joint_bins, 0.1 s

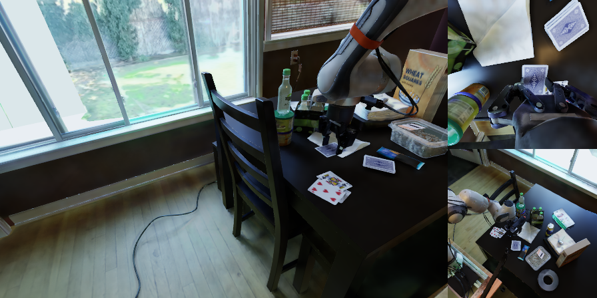R joints -20 24 0 -127 -1 151 -104, 518 -189 61, -1 -1 -100, -99 11 1, 60. Camera 103 396 492, 77 -33 -55, -44 -90 -7

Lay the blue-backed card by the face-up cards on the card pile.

127 127 125 126 129 129 136 144
